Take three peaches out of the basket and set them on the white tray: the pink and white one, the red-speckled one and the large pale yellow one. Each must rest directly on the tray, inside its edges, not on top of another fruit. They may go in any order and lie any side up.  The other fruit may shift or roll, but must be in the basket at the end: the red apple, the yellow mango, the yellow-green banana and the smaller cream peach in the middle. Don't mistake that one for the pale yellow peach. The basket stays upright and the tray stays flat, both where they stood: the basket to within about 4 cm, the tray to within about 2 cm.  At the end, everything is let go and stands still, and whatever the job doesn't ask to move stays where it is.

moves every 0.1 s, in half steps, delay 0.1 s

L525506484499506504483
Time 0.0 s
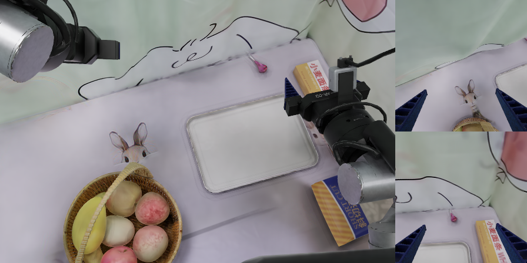C566 R560665358478532592597498524104e582655230 L448634348505584554600497494103e420609266

L547514467499510506483
L557518460499512508491
L554520462499512508500e488484496
L558522464497514508500e486476500
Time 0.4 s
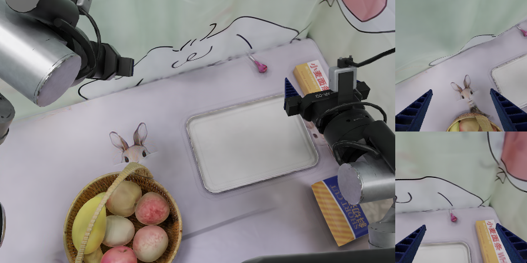C566 R560665358478532592597498524104e582655230 L457636342506585553599501488087e420610266

L554522466497514510500
L534512479499510506500
L534516479499510506500e495482503
L545524470497512508500e499476508
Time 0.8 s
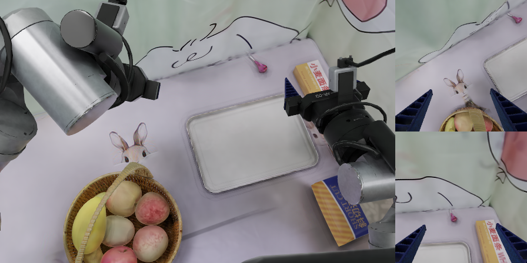C566 R560665358478532592597498524104e582655230 L468641335506586551598506479087e420608267

L554530464495514509500
L531518480497508506500
L530520478497510506500e503480507
L541528470497512508500e506476511
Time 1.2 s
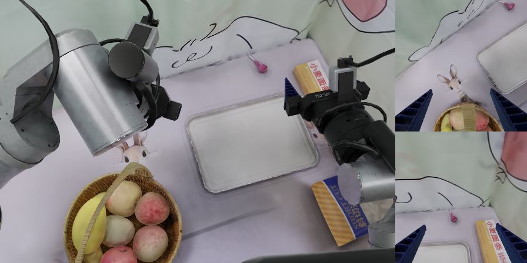C566 R560665358478532592597498524104e582655230 L475645330506588548596509472087e422606268

L548534461497514510500
L530520476497508506500
L526520476497508506500e508480511
L534530465497510510500e516476517
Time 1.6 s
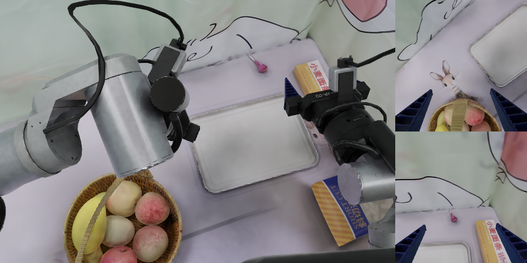C566 R560665358478532592597498524104e582655230 L484651323505589545593513465087e425604271

L539538453494514511500
L524522473497508506500
L520522473497506508500e516480513
L525530457496508512500e526476518
